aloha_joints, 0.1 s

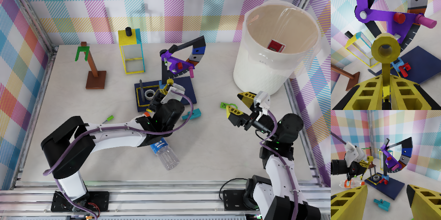R joints -17 49 15 40 -64 6, 268 -232 245, 69 72 4, 72 -69 -1, 58. L joints -58 101 58 15 -55 8, 353 5 180, 96 1 -27, -13 -86 -49, 10. Camera -166 -6 948, 50 1 -87, -1 -100 -1
[-1.013, 1.755, 1.019, 0.261, -0.960, 0.137, 0.10, -0.300, 0.861, 0.255, 0.702, -1.117, 0.099, 0.62]

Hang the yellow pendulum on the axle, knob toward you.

[-1.031, 1.861, 1.079, 0.582, -1.086, 0.037, 0.00, -0.300, 0.861, 0.255, 0.700, -1.117, 0.099, 0.63]
